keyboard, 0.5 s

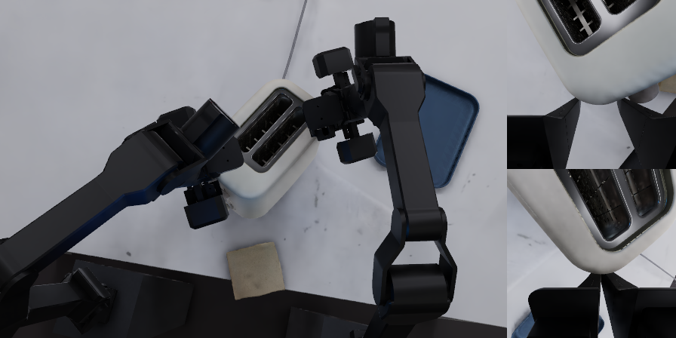R 136 748 321, -24 94 25, -28 -32 91, 0. L -88 741 213, 12 95 27, 31 22 -92, 44. Camera 917, 0 96 27, 100 0 0

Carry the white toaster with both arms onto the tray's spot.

R> d15 q5 L> d23 s17 q4 x1
